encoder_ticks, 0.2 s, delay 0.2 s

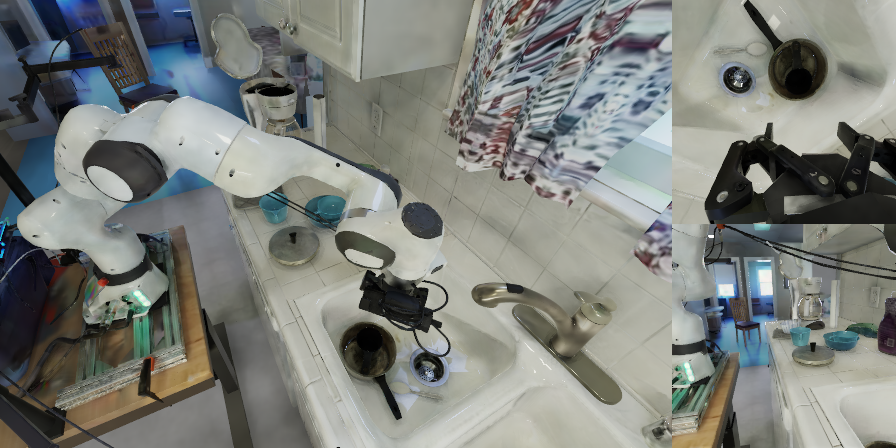R joints -45 40 9 -82 6 118 -87, 581 -408 66, 7 18 -98, -72 69 8, 83. Camera 276 -752 739, 31 66 -68, 91 -42 0
1531,2503,2152,1120,2121,3387,1064,83

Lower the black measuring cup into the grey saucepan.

done
